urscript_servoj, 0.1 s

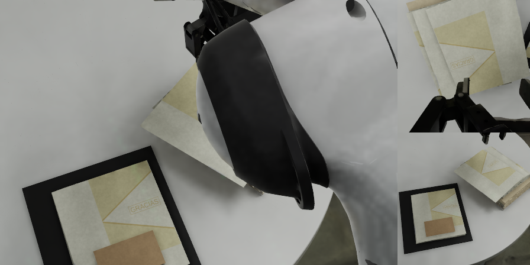R joints 22 35 -19 -101 21 133 -34, 655 68 231, -2 6 -100, -45 89 7, 63. Camera 1 217 1032, 54 -9 -84, -17 -98 0
servoj([0.3870, 0.6146, -0.3385, -1.7620, 0.3683, 2.3194, -0.5954])
rq_move(71)

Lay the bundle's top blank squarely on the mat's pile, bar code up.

servoj([0.6301, 0.5808, -0.5018, -1.8964, 0.1277, 2.4239, -0.1825])
rq_move(99)
